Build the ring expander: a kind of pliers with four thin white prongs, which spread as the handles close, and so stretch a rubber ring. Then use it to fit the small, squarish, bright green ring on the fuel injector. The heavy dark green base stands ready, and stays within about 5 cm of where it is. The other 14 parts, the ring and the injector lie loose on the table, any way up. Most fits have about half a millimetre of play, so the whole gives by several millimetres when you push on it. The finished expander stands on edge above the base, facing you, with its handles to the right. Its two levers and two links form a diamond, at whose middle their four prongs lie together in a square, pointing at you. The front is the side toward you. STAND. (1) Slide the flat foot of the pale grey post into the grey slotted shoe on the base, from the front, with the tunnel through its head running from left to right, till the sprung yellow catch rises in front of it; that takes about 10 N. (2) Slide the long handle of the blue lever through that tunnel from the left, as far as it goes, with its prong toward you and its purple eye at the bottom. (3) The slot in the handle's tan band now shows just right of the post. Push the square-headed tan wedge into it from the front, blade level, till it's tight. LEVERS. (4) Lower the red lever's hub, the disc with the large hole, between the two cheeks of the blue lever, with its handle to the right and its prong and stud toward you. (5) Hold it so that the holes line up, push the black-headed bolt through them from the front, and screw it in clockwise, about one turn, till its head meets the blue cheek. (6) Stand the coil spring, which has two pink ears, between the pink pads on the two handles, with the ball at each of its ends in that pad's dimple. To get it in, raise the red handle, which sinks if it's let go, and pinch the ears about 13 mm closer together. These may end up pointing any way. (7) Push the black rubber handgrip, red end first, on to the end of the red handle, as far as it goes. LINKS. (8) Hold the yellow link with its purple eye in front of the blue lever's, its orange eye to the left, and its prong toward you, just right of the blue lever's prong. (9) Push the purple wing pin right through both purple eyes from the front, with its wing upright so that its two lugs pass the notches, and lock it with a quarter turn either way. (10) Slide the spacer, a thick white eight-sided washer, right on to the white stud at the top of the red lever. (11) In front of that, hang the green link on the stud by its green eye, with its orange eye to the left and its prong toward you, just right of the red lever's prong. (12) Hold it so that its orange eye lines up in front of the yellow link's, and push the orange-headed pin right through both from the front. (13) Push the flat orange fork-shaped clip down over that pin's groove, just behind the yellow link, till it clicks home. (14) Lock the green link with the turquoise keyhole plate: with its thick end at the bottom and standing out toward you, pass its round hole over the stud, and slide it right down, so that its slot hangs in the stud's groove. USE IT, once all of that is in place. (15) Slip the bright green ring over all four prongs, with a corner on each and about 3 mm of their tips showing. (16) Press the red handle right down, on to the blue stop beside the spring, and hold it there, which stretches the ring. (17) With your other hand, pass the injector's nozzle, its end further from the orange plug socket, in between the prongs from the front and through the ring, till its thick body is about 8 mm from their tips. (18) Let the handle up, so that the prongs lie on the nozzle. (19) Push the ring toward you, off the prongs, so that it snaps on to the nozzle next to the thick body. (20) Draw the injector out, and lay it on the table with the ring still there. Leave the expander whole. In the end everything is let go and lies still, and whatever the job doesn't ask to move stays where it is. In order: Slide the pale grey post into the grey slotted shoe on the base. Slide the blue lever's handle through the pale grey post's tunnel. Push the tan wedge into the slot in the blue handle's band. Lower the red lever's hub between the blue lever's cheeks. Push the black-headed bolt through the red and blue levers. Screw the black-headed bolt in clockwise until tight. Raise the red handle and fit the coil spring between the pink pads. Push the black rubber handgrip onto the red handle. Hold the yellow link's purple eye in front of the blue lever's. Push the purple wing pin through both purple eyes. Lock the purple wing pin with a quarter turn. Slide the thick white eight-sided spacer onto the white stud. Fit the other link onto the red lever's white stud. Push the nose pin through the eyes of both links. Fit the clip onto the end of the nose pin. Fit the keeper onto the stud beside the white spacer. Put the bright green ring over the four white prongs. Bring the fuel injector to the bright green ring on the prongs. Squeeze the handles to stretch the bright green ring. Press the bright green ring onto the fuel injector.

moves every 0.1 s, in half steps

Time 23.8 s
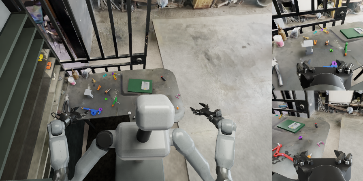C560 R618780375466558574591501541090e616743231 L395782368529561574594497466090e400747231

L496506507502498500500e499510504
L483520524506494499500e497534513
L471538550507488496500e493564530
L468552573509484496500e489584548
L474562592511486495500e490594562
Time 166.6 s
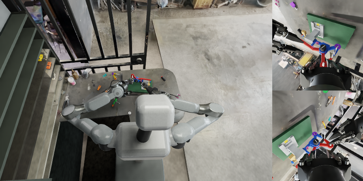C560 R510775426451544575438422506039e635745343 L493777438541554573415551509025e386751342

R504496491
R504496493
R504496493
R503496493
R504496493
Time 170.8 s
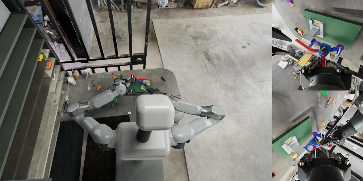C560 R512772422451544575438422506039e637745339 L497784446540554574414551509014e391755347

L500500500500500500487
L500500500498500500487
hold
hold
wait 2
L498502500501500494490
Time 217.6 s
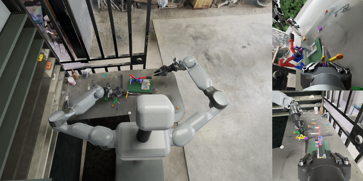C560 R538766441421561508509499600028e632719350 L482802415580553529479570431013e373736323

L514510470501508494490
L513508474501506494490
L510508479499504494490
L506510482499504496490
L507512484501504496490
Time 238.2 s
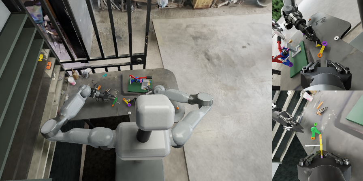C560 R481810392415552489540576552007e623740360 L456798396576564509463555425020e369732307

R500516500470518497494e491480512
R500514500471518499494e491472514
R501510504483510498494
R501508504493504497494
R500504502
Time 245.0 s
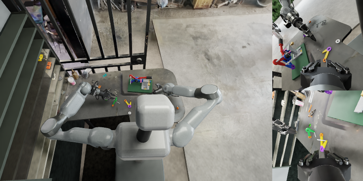C560 R501805395415551489546583531019e622709359 L459793396575566504459551425020e371732312

L552552510480522513500e526506613
L556558512478526522500e541500632
L556560512478528528500e558490643
L552554510479530532500e574478643
L540548511482528537500e584470632
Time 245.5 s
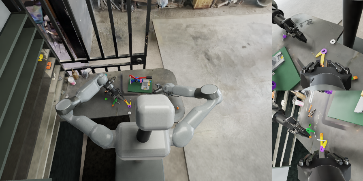C560 R501805395415551489546583531019e622709359 L473807397555579472431524431020e383730344

L526536514486526538500e588464615
L516524515490522535500e583464591
L508514517494514528500e569470566
L503508512496508517500e544480537
L497504507498502509500e518492514
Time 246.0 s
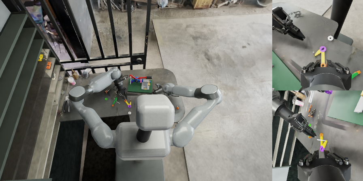C560 R501805395415551489546583531019e622709359 L476811399530586460419501442020e400723363

L497504505
L499502502
hold
hold
L501512498500500500510
L506522490500500500510
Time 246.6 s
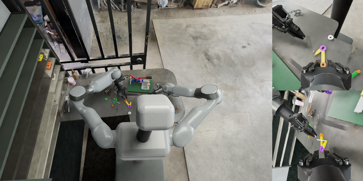C560 R501805395415551489546583531019e622709359 L476812400529587460419501441025e401722363

L509528486500500500507e510482506
L507522486e512472507
L504518489
L508518490
L507522486
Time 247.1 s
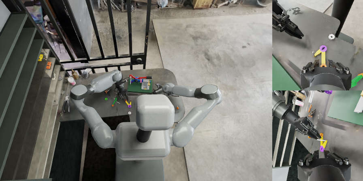C560 R501805395415551489546583531019e622709359 L478817398530587461419501441029e402720364

L507520486e514482509
L507518488e516476508
L502514491
L503510493
L503504495
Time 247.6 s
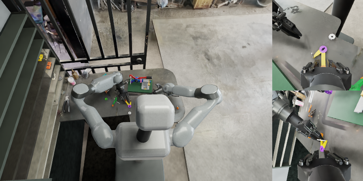C560 R501805395415551489546583531019e622709359 L479821396529587460419501441029e404717365

L503502495e507492503
L501502496500502500471e507492503
L501502498500502500471
L502500500500500500482
L502500500500500500487
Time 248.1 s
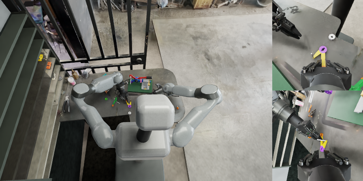C560 R501805395415551489546583531019e622709359 L479821396529587460419501442014e404716365

L500500500500500500487
L500500500500500500487
L500476500
L500452500
L500456502
L500474502
L498490499e508478500
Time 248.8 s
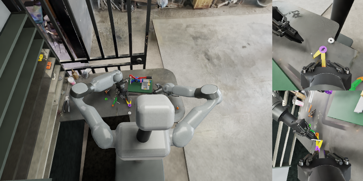C560 R501805395415551489546583531019e622709359 L479814395529587460419501442014e404713364

L499496502e509480502
L497500503
hold
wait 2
L505498503503500497490e493508496
L514494507512502491490e469530483
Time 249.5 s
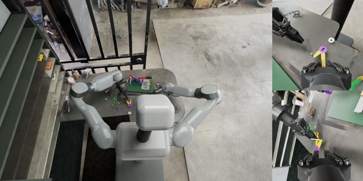C560 R501805395415551489546583531019e622709359 L480814396530588463418503442014e403712363

L522486513523502484490e445554466
L522474526533500482490e433568450
L512460540539498483490e435566441
L500454545538496485490e446552443
L495464532525494492490e464532459
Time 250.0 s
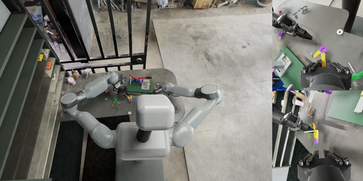C560 R501805395415551489546583531019e622709359 L481806407541591491422530445014e389725352

L500484510509498496490e486514483
L501498498
hold
hold
hold
L502500508512498497490
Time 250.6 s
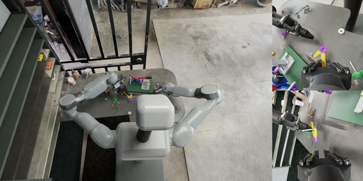C560 R501805395415551489546583531019e622709359 L481805407542590493422532446014e387727350

L502498518525498494490
L503496520531498493490
L505494519535498492490
L505494521537500491490
L505496519535500492490
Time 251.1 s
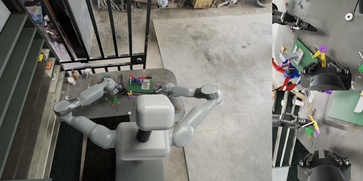C560 R501805395415551489546583531019e622709359 L481803416549584524427554459014e380730339

L505498519536498494490
L505500519536496494490
L507500519536496494490
L505502519536496496490
L505502519534496498490
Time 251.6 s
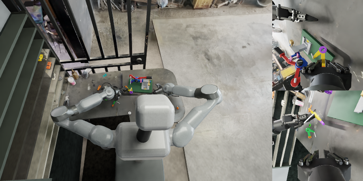C560 R501805395415551489546583531019e622709359 L482802424550568554431569478014e376733331

L505502519534496498490
L505502519536496498490
L502504518534494498490
L502506508518496500490
L504506509515498501490
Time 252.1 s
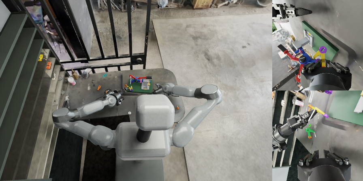C560 R501805395415551489546583531019e622709359 L482801430548549572432573496014e376738329

L503496520525496500490
L501506514521494501490
L501508512513496501490
L502502516508498500490
L498502519
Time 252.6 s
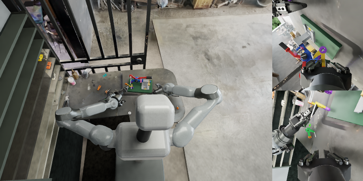C560 R501805395415551489546583531019e622709359 L483800434546538580432573504014e378741332

L500502516504498501490
L499500515506498501490
L501500512
L498502511504498499490e504518499
L499500513e503520497
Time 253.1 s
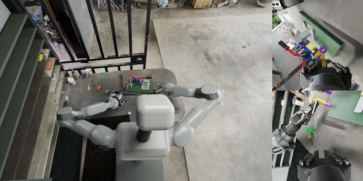C560 R501805395415551489546583531019e622709359 L483800437545535582432573506014e379743333

L498502511504498499490
L500498510
L500500508
L500498510
L499498513
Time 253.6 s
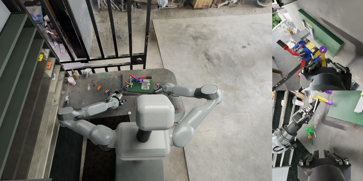C560 R501805395415551489546583531019e622709359 L483800439545534583432573507014e379744334

L501496512
L499496513e502512500
L501494512e501514498
L499500513
L500500510
